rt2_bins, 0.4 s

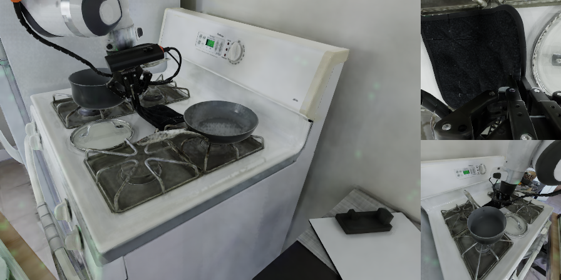R 499 139 77, 15 -2 -99, -93 32 -15, 9. Camera 68 -461 420, 68 50 -55, 62 -78 6

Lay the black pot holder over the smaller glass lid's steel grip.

0 129 129 128 128 129 128 255
